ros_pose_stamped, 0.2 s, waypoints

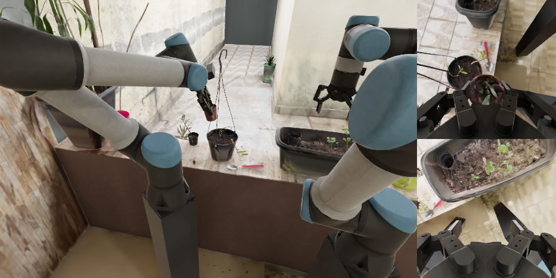R 300 -196 355, -2 -1 -100, -34 -94 1, 85. L 303 250 314, 17 -38 -91, -96 -26 -7, 50. Camera -499 12 712, 80 25 -55, 29 -96 0
right_pose: {position: {x: 0.3002, y: -0.1958, z: 0.3551}, orientation: {x: 0.985, y: -0.173, z: -0.008, w: 0.005}}
right_gripper: {position: 0.0850}
left_pose: {position: {x: 0.3030, y: 0.2495, z: 0.3135}, orientation: {x: 0.771, y: -0.599, z: 0.187, w: 0.103}}
left_gripper: {position: 0.0496}

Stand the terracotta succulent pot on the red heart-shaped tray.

left_pose: {position: {x: 0.3021, y: 0.2592, z: 0.3248}, orientation: {x: 0.777, y: -0.591, z: 0.192, w: 0.103}}
left_gripper: {position: 0.0098}
